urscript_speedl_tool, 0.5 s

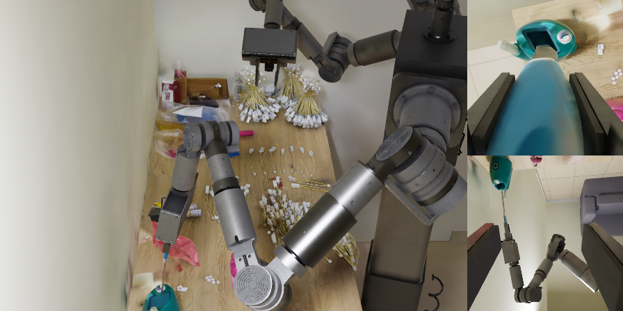R 90 941 1686, -11 54 -83, 99 0 -13, 44. L -144 1059 1165, -21 98 5, 20 -1 98, 29. Camera 1361, 0 58 82, 100 0 0

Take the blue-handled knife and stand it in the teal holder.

speedl(in_tool([0.000, 0.000, 0.000, 0.00, 0.00, 0.00]), a=5) # right
rq_move(113) # right
speedl(in_tool([-0.005, 0.001, 0.048, 0.00, 0.00, 0.00]), a=5) # left
rq_move(207) # left
